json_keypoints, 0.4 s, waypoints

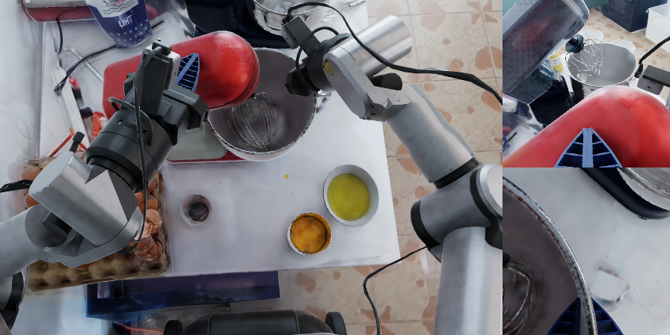R 568 -144 161, 35 24 -91, 55 -84 -1, 6. L 498 49 396, 83 -42 -37, -46 -89 0, 0. Camera 188 -21 1005, 22 -1 -98, -7 -100 0
{"right": {"points": [526.8, -172.8, 269.8, 561.2, -133.6, 161.0, 575.2, -154.9, 160.7]}, "left": {"points": [398.8, 99.8, 440.8, 493.4, 40.1, 396.3, 502.6, 57.8, 396.4]}}

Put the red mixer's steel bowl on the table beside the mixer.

{"right": {"points": [533.9, -171.4, 289.2, 574.1, -133.6, 182.1, 585.0, -150.4, 182.2]}, "left": {"points": [397.6, 98.4, 436.8, 491.0, 38.2, 390.6, 500.3, 55.9, 390.5]}}
